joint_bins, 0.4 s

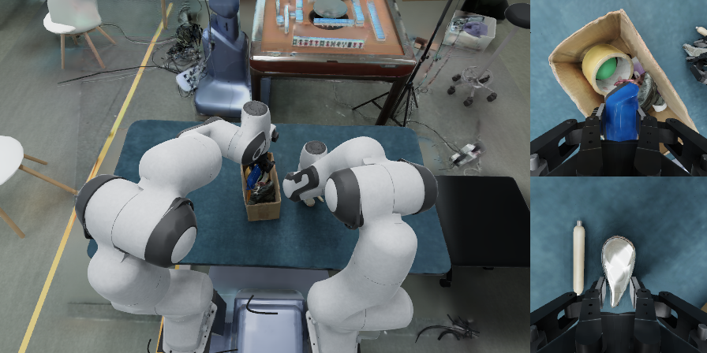R joints 1 18 10 -141 -9 158 108, 467 -151 29, -1 0 -100, -71 70 0, 29. L joints 1 -1 -26 -133 1 132 -47, 466 44 207, 1 1 -100, -39 -92 -1, 32. Camera -114 -19 1136, 51 3 -86, 6 -100 0

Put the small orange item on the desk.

130 101 127 99 141 131 165 0 128 128 128 127 128 129 128 94
